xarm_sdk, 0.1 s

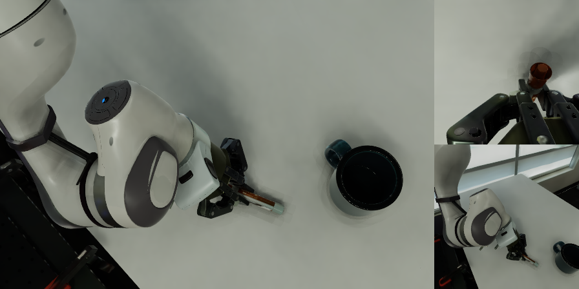R 456 -207 22, 25 -49 -83, 90 44 1, 17. Camera 289 -318 1002, 19 20 -96, 72 -70 0
arm.set_servo_cartesian([456.2, -207.2, 21.7, 179.3, 33.4, 115.6])
arm.set_gripper_position(166)

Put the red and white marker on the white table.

arm.set_servo_cartesian([455.7, -209.2, 20.8, 179.8, 33.4, 115.9])
arm.set_gripper_position(1)
